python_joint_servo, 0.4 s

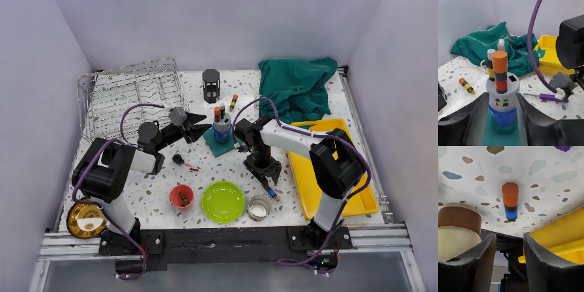R joints 39 103 69 -68 0 4, 175 -154 59, -18 -13 -98, 57 -82 0, 34. L joints -19 101 32 79 43 -6, 355 57 181, 47 -87 13, -88 -47 -1, 31. Camera -178 23 961, 49 -1 -87, -3 -100 0
right.servo_j([0.677, 1.805, 1.211, -1.193, -0.006, 0.069])
right.gripper.move(0.034)
left.servo_j([-0.330, 1.756, 0.566, 1.375, 0.744, -0.107])
left.gripper.move(0.031)

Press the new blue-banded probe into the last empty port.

right.servo_j([0.673, 1.809, 1.212, -1.215, -0.006, 0.067])
left.gripper.move(0.032)
